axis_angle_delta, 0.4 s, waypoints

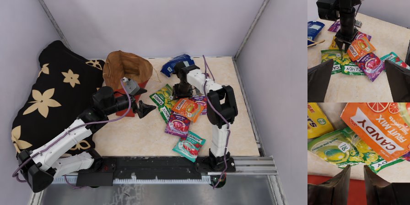R 372 -119 82, 7 5 -100, -100 -5 -7, 25. L 225 19 311, 43 -89 -12, -90 -44 4, 90. Camera -163 -24 957, 50 3 -87, 0 -100 -3

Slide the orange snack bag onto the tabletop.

right position: 0.9 0.4 -3.4; rotation: 0.01 -0.47 -0.88 1.7; gripper: 2.5
left position: 0.0 0.0 0.0; rotation: 0.59 0.81 0.00 0.1; gripper: 9.1
